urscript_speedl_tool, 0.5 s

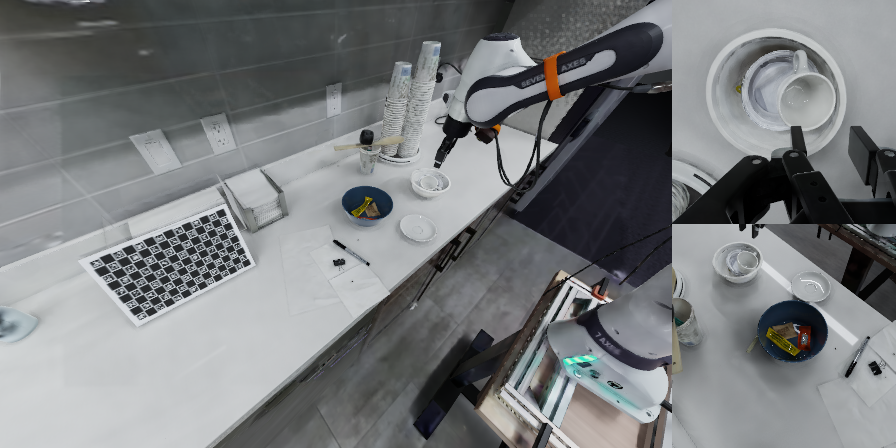R 360 434 685, 1 99 14, -59 12 -80, 35. Camera 601, 1 74 67, 100 -1 0

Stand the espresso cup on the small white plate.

speedl(in_tool([0.002, 0.003, 0.016, 0.01, -0.01, 0.00]), a=5)
rq_move(155)
